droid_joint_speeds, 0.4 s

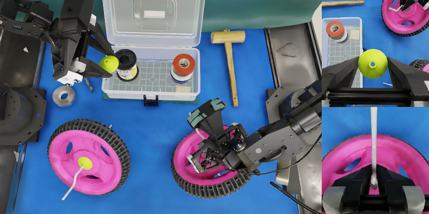R joints 33 2 23 -25 66 100, -121 -140 133, 31 22 -92, 57 -82 0, 3. L joints 5 -23 15 -8 53 12, 10 92 338, -6 -69 -72, -100 9 0, 42. Camera -266 -23 805, 35 1 -93, 0 -100 -1

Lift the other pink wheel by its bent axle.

[-0.09, -0.42, 0.36, -0.45, -0.35, -0.40, 1.00, -0.06, 0.17, -0.15, 0.05, -0.02, -0.08, 0.47]
